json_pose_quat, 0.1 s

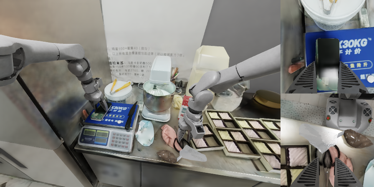R 440 -234 67, 0 0 -100, -5 100 0, 47. L 619 291 150, 14 -6 -99, -24 -97 2, 73. Base. Camera 54 24 685, 81 0 -58, 0 -100 0
{"right": {"position": [0.440, -0.234, 0.067], "rotation": [0.001, 0.027, -1.000, 0.002], "gripper": 0.047}, "left": {"position": [0.619, 0.291, 0.150], "rotation": [0.019, 0.990, -0.119, 0.074], "gripper": 0.073}, "base": [0.000, 0.000, 0.000]}

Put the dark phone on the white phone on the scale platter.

{"right": {"position": [0.440, -0.234, 0.068], "gripper": 0.049}, "left": {"position": [0.617, 0.296, 0.142], "rotation": [0.016, 0.990, -0.117, 0.071], "gripper": 0.064}}
